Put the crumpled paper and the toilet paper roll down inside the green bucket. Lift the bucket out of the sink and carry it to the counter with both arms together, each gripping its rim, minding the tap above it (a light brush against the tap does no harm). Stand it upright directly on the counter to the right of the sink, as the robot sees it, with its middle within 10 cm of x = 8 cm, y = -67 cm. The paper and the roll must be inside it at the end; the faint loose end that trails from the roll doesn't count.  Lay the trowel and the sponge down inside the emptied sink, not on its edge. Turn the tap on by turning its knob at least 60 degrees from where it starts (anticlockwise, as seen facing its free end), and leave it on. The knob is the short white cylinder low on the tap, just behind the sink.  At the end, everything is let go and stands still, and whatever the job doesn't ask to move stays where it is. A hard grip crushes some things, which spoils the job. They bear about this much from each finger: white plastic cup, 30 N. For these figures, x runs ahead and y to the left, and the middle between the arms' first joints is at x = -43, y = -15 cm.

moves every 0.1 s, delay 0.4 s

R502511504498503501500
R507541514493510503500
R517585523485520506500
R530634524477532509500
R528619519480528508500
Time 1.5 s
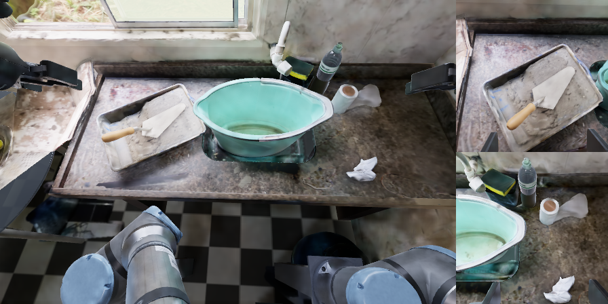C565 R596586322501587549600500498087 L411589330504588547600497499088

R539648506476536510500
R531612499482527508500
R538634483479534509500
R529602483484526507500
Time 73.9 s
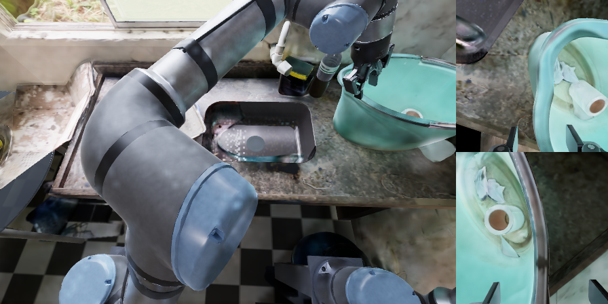C565 R688619369486598489568518571087 L591619351538592489575476561052

L364496468510479531500
L393497474508483524500
L397496473508484523500
L419497478506488518500
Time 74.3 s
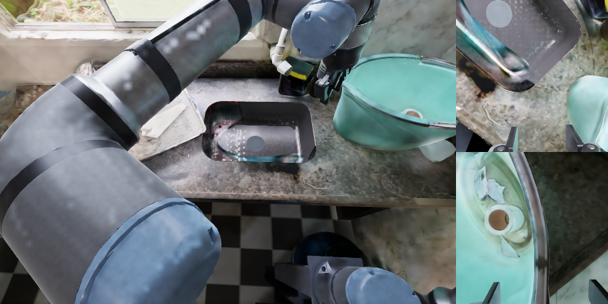C565 R688619369486598489568518571087 L564619346517599499568489572052

L442498484505492512500
L463499490503495508500
L479500494502497504500
L490501497
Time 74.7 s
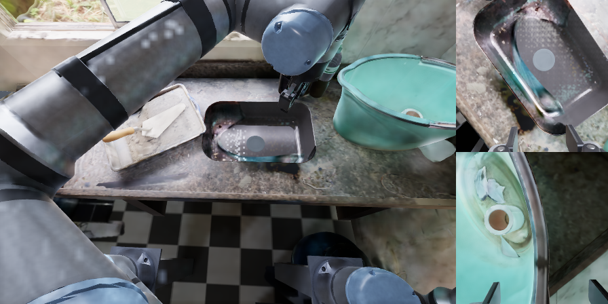C565 R688619369486598489568518571087 L536618339494600507558498581052

L495501499
L497502500
L498501500
hold
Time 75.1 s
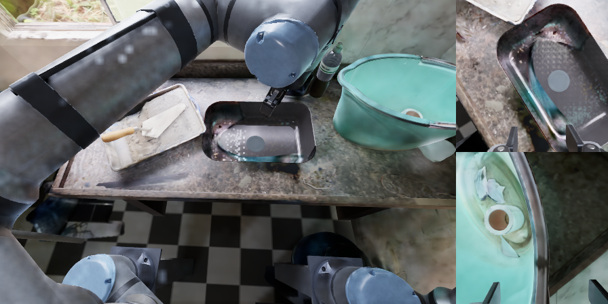C565 R688619369486598489568518571087 L526617336486599509554500584052

hold
hold
hold
hold
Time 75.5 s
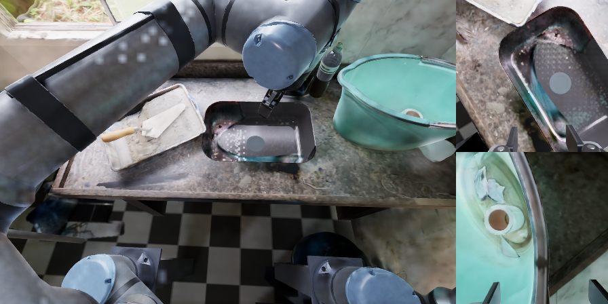C565 R688619369486598489568518571087 L524617336485598510553500585052

L496502504499498500500
L483507514499493499500
L461515529499485498500
L434525545499475497500
L405534557499466495500
L378542563499457494500
L399534549500465495500
L383539546500460494500
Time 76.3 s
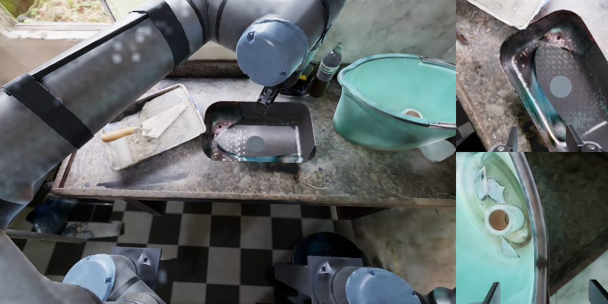C565 R688619369486598489568518571087 L520619339485599508548500587052

L370542539500456494500
L394534529500464495500
L379539523500459495500
L371541514501456494500
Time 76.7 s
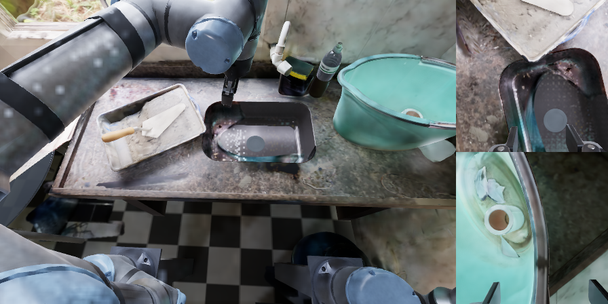C565 R688619369486598489568518571087 L496627353488599503520499598052

L397533508501465495500
L390535501501462495500
L392535493501462495500
L394534488501462495500
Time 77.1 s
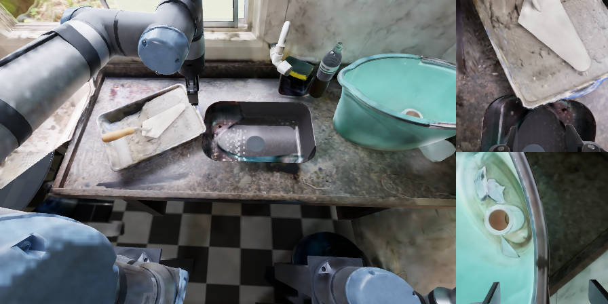C565 R688619369486598489568518571087 L468636361492600500487499599052

L405531485501465496500
L427524485501473497500
L452516489501482498500
L473509492501490499500
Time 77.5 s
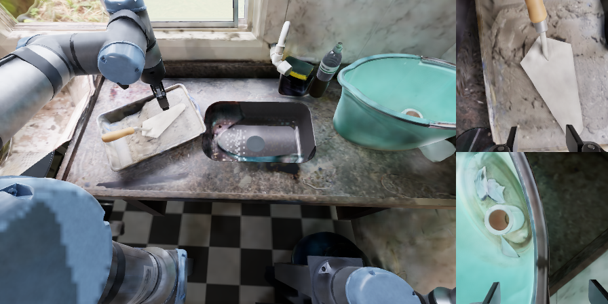C565 R688619369486598489568518571087 L441645362496600499456499590052

L486505496501495499500
L494502498
L497501499
hold
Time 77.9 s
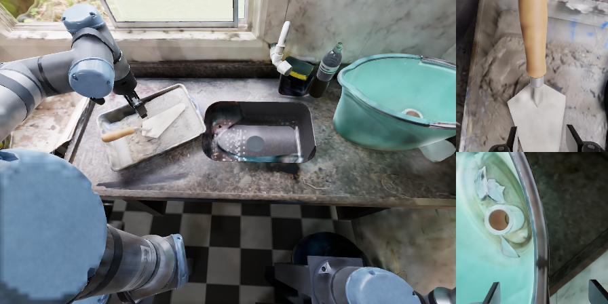C565 R688619369486598489568518571087 L422651359499600499436500577052

hold
hold
hold
hold
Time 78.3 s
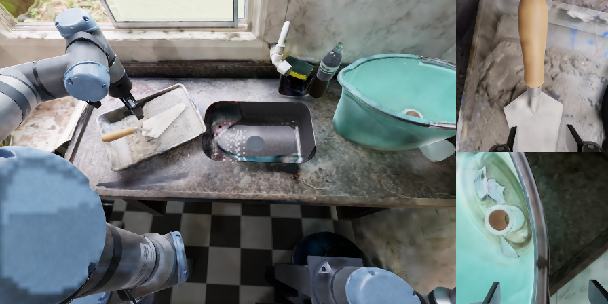C565 R688619369486598489568518571087 L419652358500600500433500575052

R490499508501500499500
R462498530504499498500
R418496558509498496500
R366495584514497496500
R380495572512497497500
R407497552509498498500
R378496553512497499500
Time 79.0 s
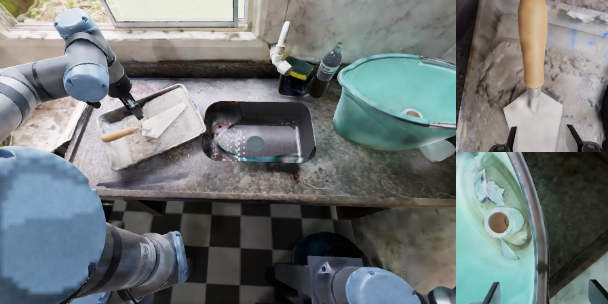C565 R685619371487599490568516571087 L419652358500600500433500575052

R405497539509497500500
R358495546514496501500
R386496533511497501500
R350495531514496504500
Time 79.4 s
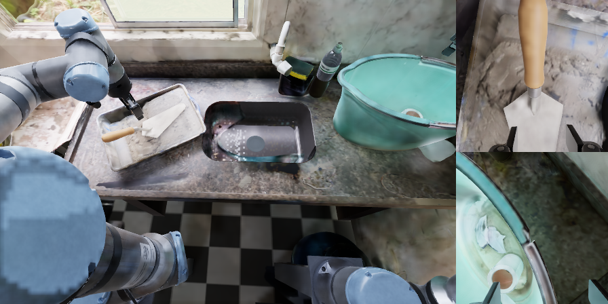C565 R658618388490600499567507574087 L419652358500600500434500575052

R384496520510497503500
R362495514512496505500
R396497507509497504500
R390496502509496505500
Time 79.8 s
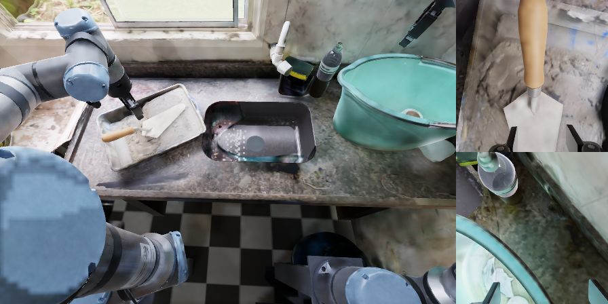C565 R630617399490599508565500576087 L419652358500600500434500575052

R408497498508497505500
R432498497505498504500
R456499497503499503500
R475500498
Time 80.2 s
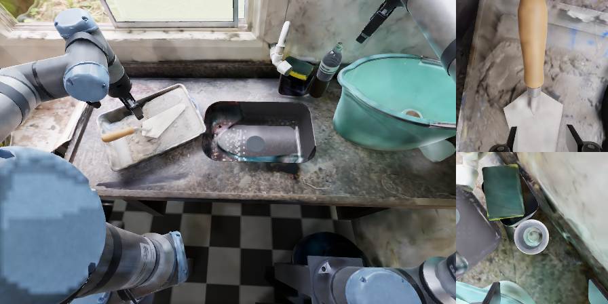C565 R600616403487598517563495578087 L419652358500600500434500575052

R488501499
R494501499
R497501499
R498501499
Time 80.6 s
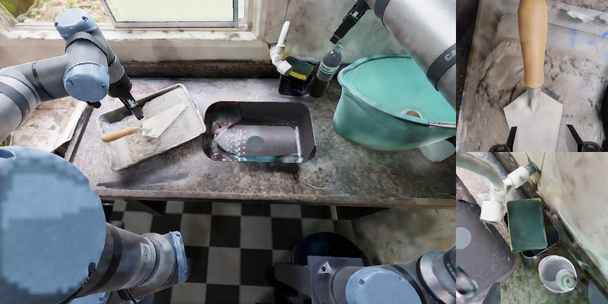C565 R582615402483596522561493579087 L419652358500600500434500575052

hold
hold
hold
hold
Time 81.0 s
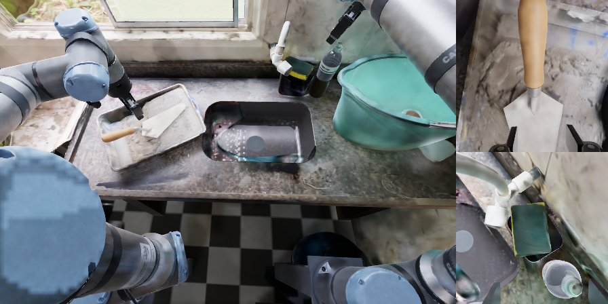C565 R580615402483596522561493579087 L419652358500600500434500575052

R492518508500498501500
R472560523500494503500
R453602533500491505500
R457595529499492504500
R458593524499492504500
R472564514499495502500
R482542508499496502500
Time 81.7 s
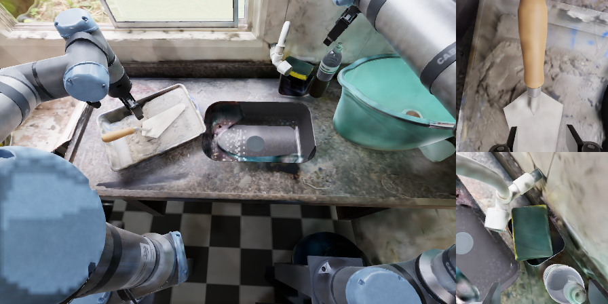C565 R577619404481596522560494580087 L419652358500600500434500575052

R490525504
R495513502
R498508501
R499505501
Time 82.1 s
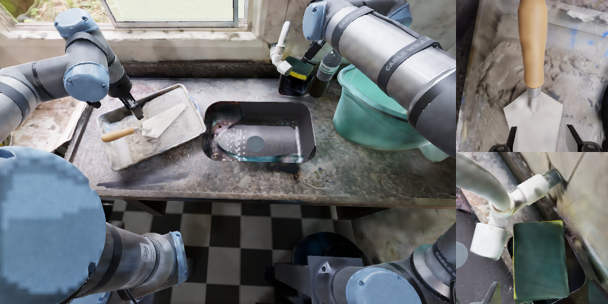C565 R567641410477595520555496583087 L419652358500600500434500575052

R499503500
hold
hold
hold
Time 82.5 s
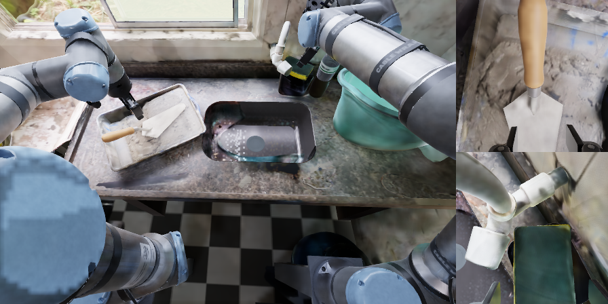C565 R566645411475595520554497584087 L419652358500600500434500575052

hold
hold
R501504501 L500506498
R501510501 L499512497
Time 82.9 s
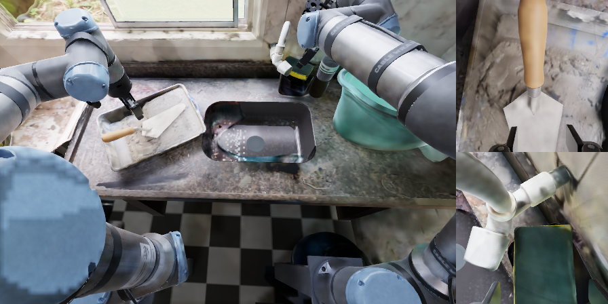C565 R565646411475595519554497584087 L419652358500600500434500575052

R501515502 L499517496
R500519502 L499521495
R500521503500499499500 L498523494
R500522503 L498524494
R500517502 L498519495
R500515502 L499519497
R501513501 L500519498
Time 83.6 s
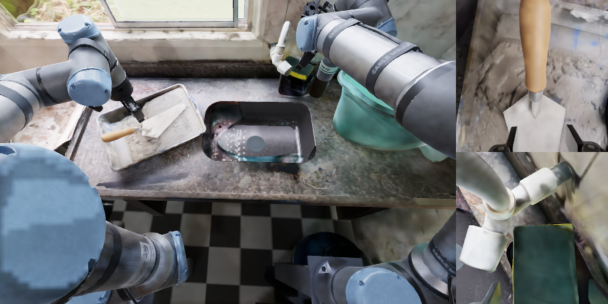C565 R565649411475595519554497584087 L419655357500600500433500575052

R501512501 L500521499
R501512501 L500523500
R501512501 L500524500
R501513501 L500525500
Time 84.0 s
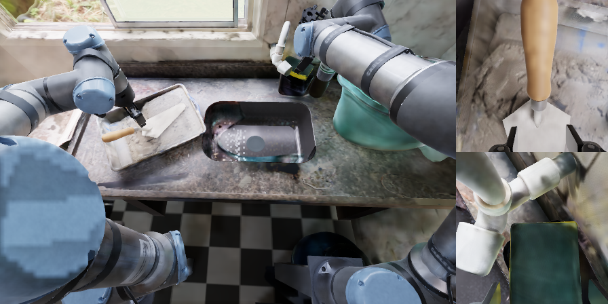C565 R565653412476595519553497585087 L419661356500600500433500575052

R501512501 L500523500
R501511501 L500521500
R501511501 L500518500
R501508501 L500513500
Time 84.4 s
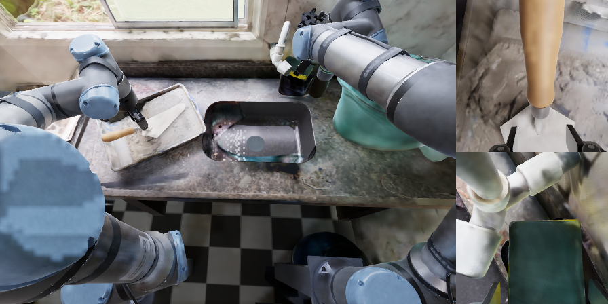C565 R565656412476595519553497585087 L419666356500600500433500575052

R501506500 L500509500
R501503500501500500460 L500505500500499500460
R501502500501500500460 L500503500500499500460
R501501500501500500460 L500501500500499500460
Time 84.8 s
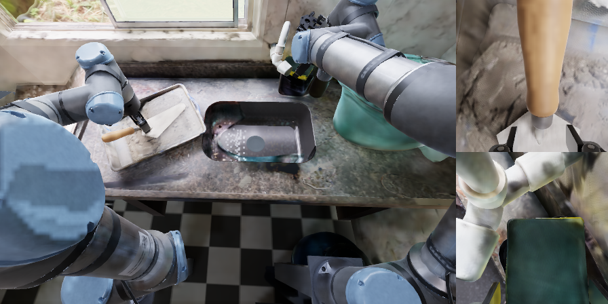C565 R565658412476595519553497585087 L419671356500600500433500575052

hold
R501499501500500500460 L500500500500500500464
R501499501500500500460 L500500500500500500480
R501499501500500500460 L500500500500500500488
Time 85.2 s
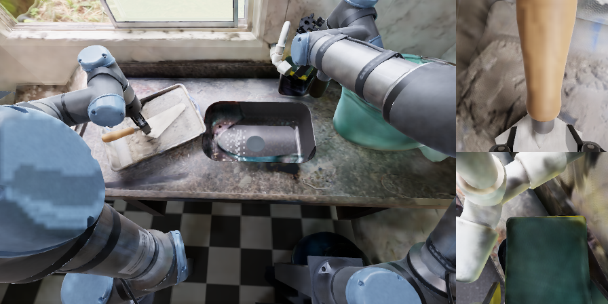C565 R565660412476595519553496585082 L419672356500600500433500574044

R500499500500500500460 L500500500500500500488
L500500500500500500491
L500500500500500500491
L500500500500500500491
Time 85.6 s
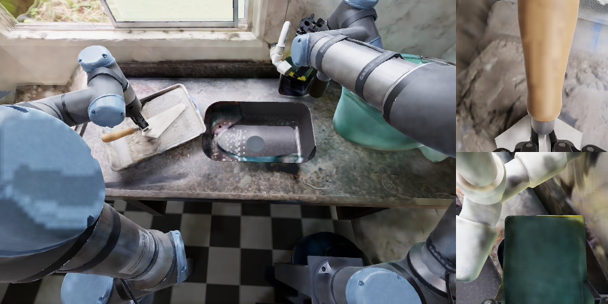C565 R565660412476595519553496585071 L419672356500600500433500574011

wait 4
R501499501500502500490 L500494500
R503499502500503500490 L500488500
R505498503500504500490 L500482500
R506498503500505500490 L499477501
R507498504500506500490 L499474501
R508498504500506500490 L500474501
R508498504500506500490 L500473501
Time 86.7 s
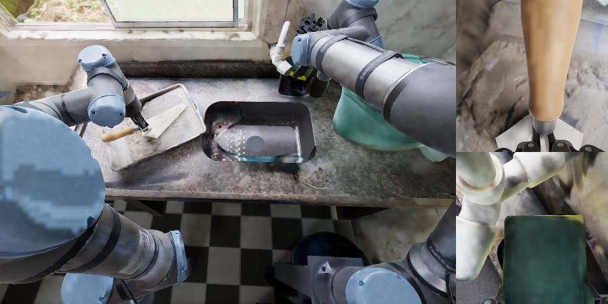C565 R566660412476595519554496584071 L419672355500600500433500574009

R508498504500506500490 L500473501
R506498503500505500490 L500478501
R505499503500504500490 L500478501
R503499502 L500477501
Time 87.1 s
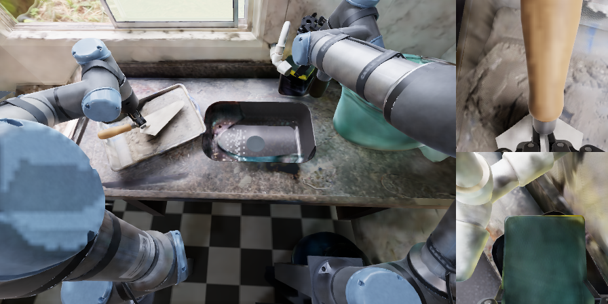C565 R567659413477595520557496582071 L419667355500600500433500574009

R502499502 L500476501
L500474501
L500473501
L500473501
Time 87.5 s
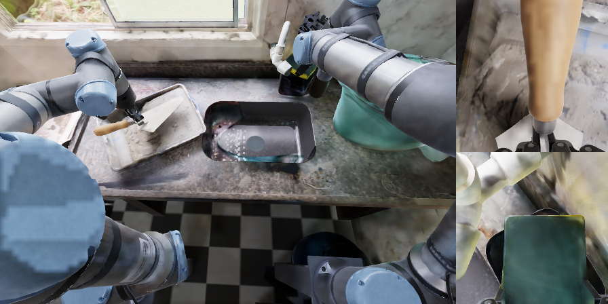C565 R568659413478595521561497579071 L419661355500600500433500574009

L500473501
L500473501
L500478501
R500495500 L500484501
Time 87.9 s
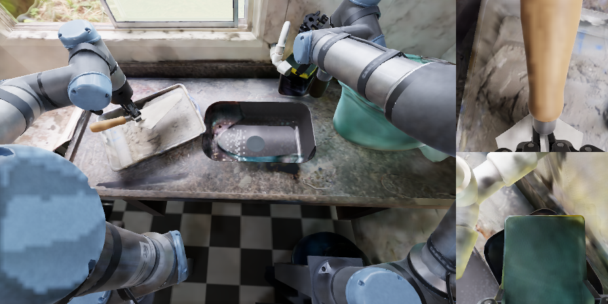C565 R568658414478595521561497579071 L419656356500600500433500574009

R500489499 L500489501
R500483499 L500493501
R500479499 L500495501
R500476499 L500497500
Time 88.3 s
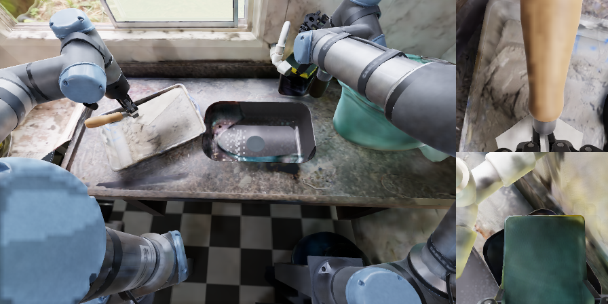C565 R569658414478595522562496579071 L419650356500600500433500574009

R500477499
R500478499
R500483499
R500485499
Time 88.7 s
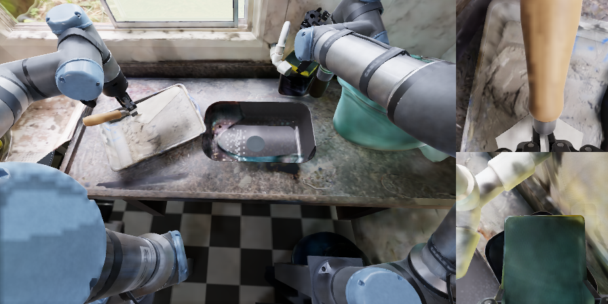C565 R569655414478595521562496579071 L419648356500600500433500574009

R499486499
R499486499
R499486499
R499486499
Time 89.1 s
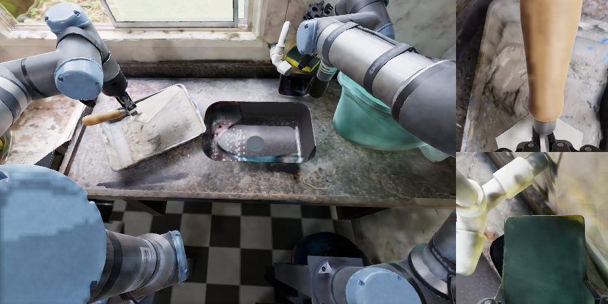C565 R569650414478595521562496579071 L419648356500600500433500574009

R500487499
R500488499
R500489499
R499490499
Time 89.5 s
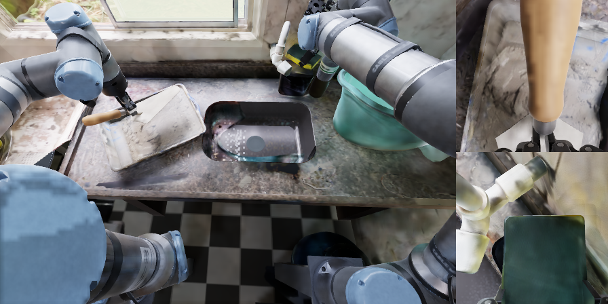C565 R569647414478595521562496579071 L419648356500600500433500574009

R499491499
R499492499
R499492499
R500493499
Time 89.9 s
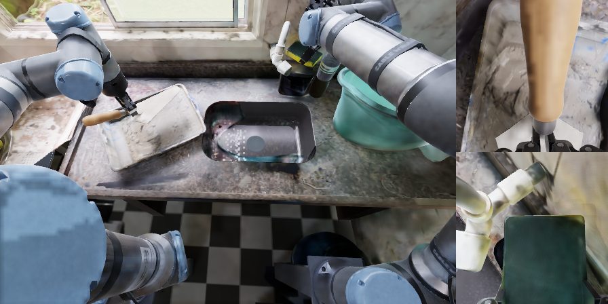C565 R569645414478595521562496579071 L419648356500600500433500574009

R500494499
R500494500
R499494500
R499494499
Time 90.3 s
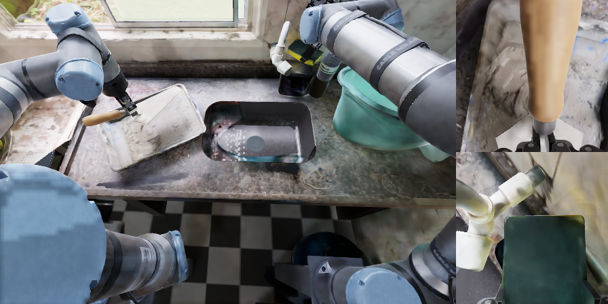C565 R569643414478595521562496579071 L419648356500600500433500574009

R499494499
R499494499
R500494499
R500494499
